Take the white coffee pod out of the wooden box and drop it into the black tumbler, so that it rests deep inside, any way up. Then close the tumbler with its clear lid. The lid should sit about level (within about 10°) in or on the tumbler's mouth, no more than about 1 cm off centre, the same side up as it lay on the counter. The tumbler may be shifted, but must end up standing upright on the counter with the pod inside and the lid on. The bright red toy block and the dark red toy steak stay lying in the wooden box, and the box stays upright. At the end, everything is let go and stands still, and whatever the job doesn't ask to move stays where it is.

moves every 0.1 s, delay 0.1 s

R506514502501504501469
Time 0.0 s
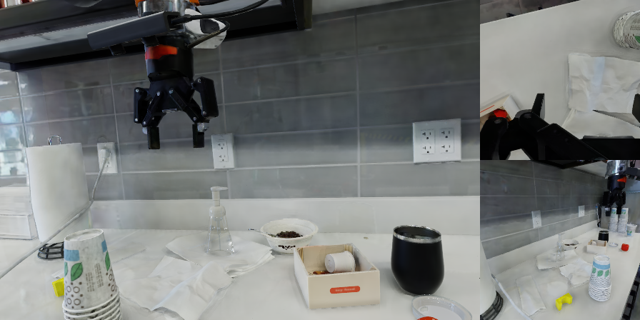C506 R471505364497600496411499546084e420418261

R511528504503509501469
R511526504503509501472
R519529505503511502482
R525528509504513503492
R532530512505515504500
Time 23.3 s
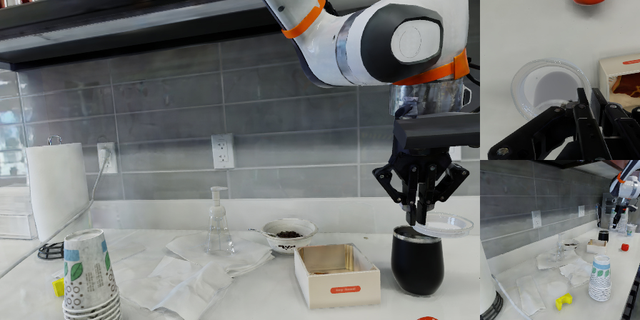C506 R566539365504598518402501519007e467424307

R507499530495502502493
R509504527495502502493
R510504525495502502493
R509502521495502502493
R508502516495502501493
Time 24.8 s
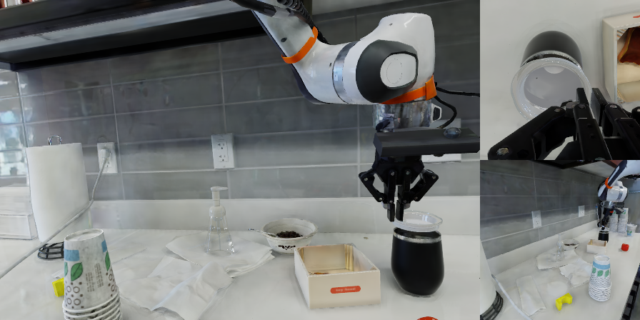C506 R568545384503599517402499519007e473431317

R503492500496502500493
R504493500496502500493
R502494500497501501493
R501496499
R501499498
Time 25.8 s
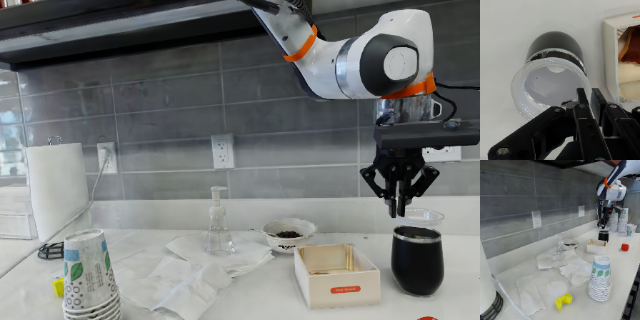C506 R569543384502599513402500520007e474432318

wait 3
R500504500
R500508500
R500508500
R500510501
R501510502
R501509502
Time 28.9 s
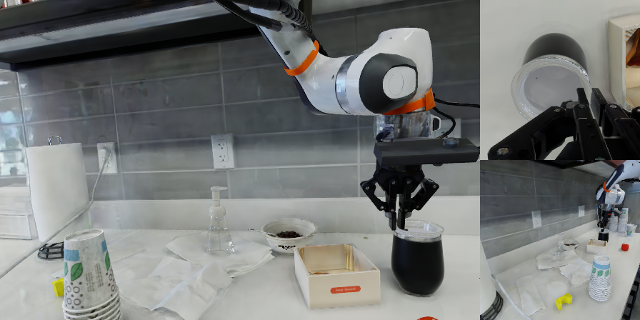C506 R570549385503599514402500520007e476434320

hold
hold
hold
hold
hold
R500500500500500500526
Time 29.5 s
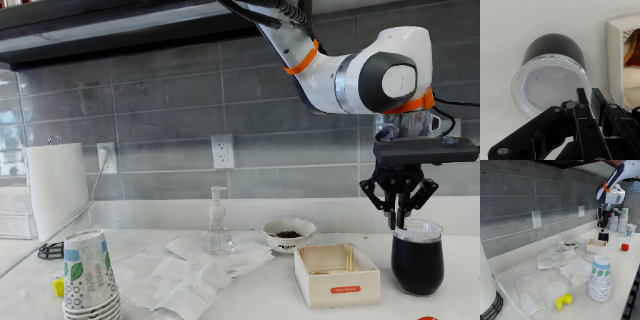C506 R569549384502599514402500520007e476434319

R500500500500500500526
R500500500500500500525
R500500500500500500515
R500492500500500500506
R500484499
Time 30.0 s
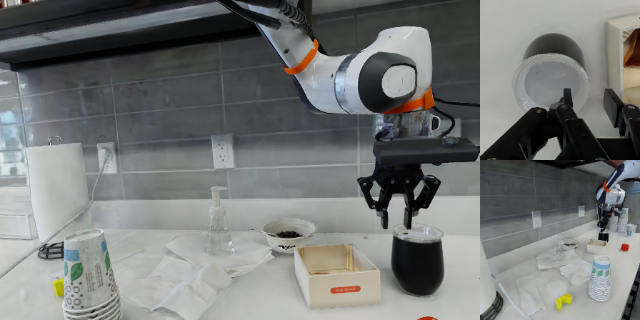C506 R569549384503599514402500520033e475433319

R500474499500500500540
R499468499499500500540
R498458497499500501540
R498451496498501502537
R499462496497501502528
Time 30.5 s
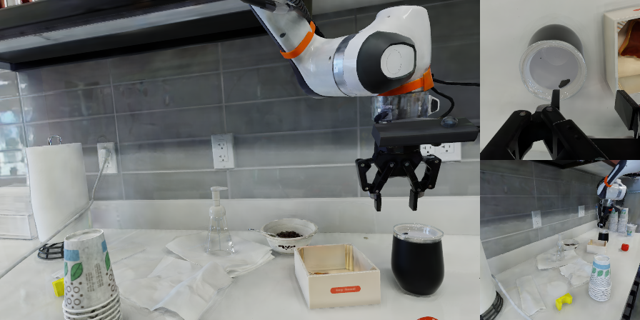C506 R569539385504599516402500520060e473431317

R501476495497501501519
R502491494496501501510
R503501494496502501500
R503503494495502501500
R503503494496502501500
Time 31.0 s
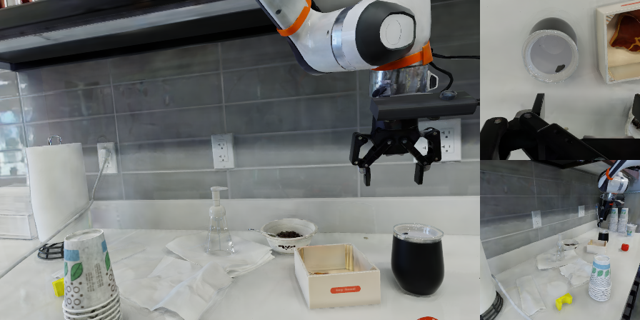C506 R568531386503598517402500519084e470428315

R504503496496501501500
R505502498
R505501501
R504501502
R502501503
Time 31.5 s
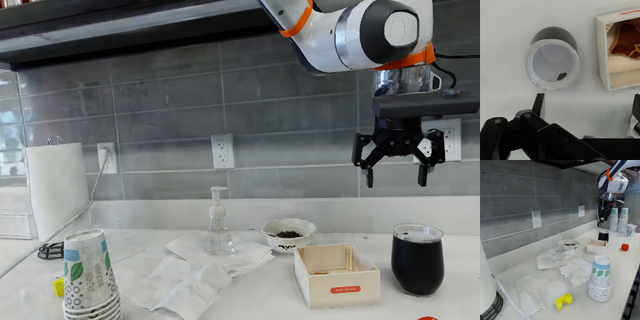C506 R569531384502599514402499521084e471428315

R500500502
hold
hold
hold
hold
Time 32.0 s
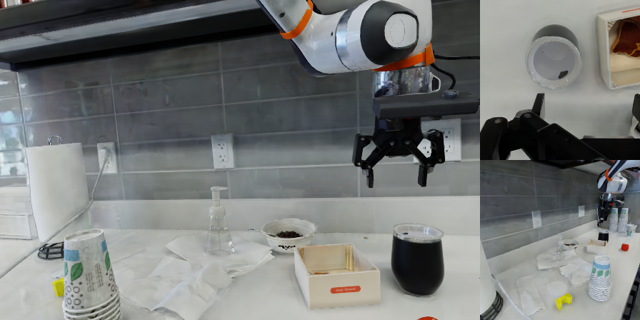C506 R569532385502599513402500520084e471429316

hold
hold
hold
hold
hold
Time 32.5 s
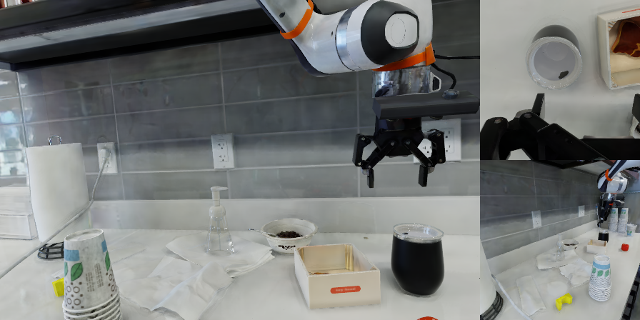C506 R569532384502599513402500520084e471429316

hold
hold
hold
hold
hold
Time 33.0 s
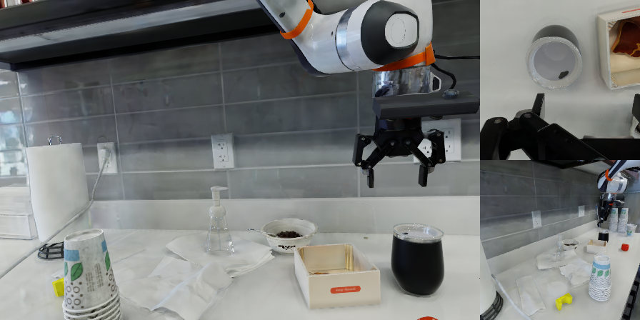C506 R569532384502599513402500520084e471429316

done
